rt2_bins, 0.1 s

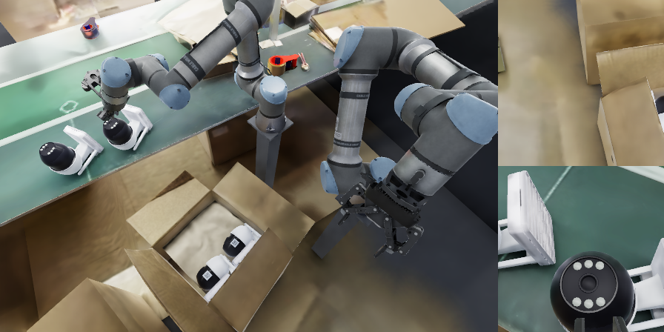R 582 -544 252, 17 -50 -85, -95 -32 0, 21. L 374 339 438, 51 3 -86, 1 -100 -3, 88. Camera 656 313 995, -35 -40 -85, -75 66 0

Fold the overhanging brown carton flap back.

0 128 128 128 128 128 128 192 132 118 112 131 133 130 36
